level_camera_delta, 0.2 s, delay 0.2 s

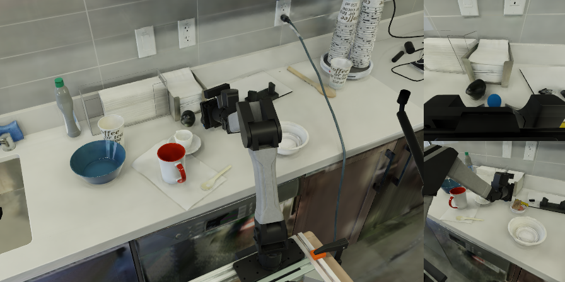R -18 886 1153, -51 34 79, 84 0 54, 48. Camera 921, 0 65 76, 100 1 0

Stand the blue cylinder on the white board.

R494489510503502502501
